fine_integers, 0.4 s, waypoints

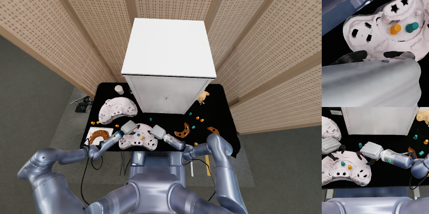R 298 28 86, -23 36 -91, 61 78 15, 33, tips 5 100 112, -7 129 139, -14 88 86, -30 82 72, -47 87 67. L 337 167 85, -17 -28 -95, 85 -53 0, 33, tips -14 105 115, -4 132 140, 8 84 88, 24 83 75, 41 91 65. Camera 222 -24 901, 37 -1 -93, 0 -100 2
29756,2786,8595,-8595,-26399,-3904,3274,541,9959,11183,-673,12870,13892,-1369,8822,8575,-2954,8200,7249,-4697,8731,6655,33674,16732,8472,25820,14286,-4315,3276,-1364,10515,11534,-422,13224,13986,833,8412,8837,2379,8349,7478,4091,9097,6510

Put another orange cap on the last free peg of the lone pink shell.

30943,-13410,7917,-14035,-26805,-2724,3868,553,9993,11104,-673,12866,13890,-1369,8822,8575,-2954,8200,7249,-4697,8731,6656,35044,1298,6346,26602,12856,-4682,3893,-1364,10518,11528,-419,13203,13981,833,8412,8837,2379,8349,7478,4091,9097,6510
